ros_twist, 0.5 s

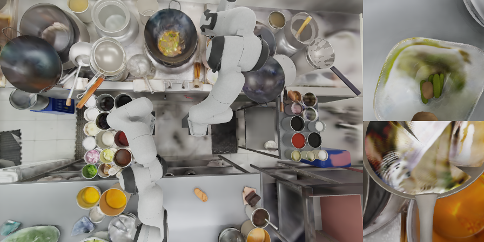R 612 -303 239, 5 0 -100, -2 -100 0, 11. L -754 156 150, 0 0 -100, 35 94 0, 14. Camera -89 -3 1053, 7 -8 -99, 0 -100 8

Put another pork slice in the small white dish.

right_twist: {linear: {x: 0.000, y: 0.000, z: 0.000}, angular: {x: 0.00, y: 0.00, z: 0.00}}
right_gripper: {position: 0.000}
left_twist: {linear: {x: -0.010, y: 0.005, z: -0.071}, angular: {x: 0.00, y: 0.00, z: 0.00}}
left_gripper: {position: 0.014}
